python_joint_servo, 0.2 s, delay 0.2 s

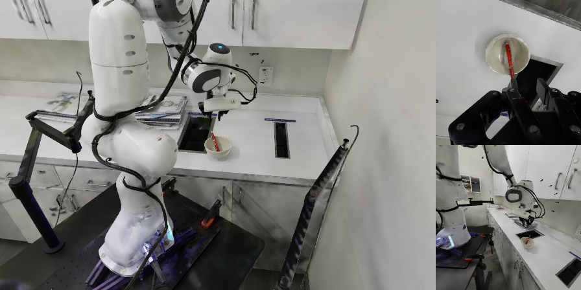R joints 3 8 9 -143 29 163 -60, 513 110 239, 20 21 -96, -69 73 2, 34. Camera -334 -480 878, 66 45 -60, 55 -83 -1
arm.servo_j([0.045, 0.135, 0.157, -2.493, 0.511, 2.841, -1.047])
arm.gripper.move(0.034)

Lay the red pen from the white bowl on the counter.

arm.servo_j([-0.115, 0.387, 0.308, -2.352, 0.717, 2.939, -1.486])
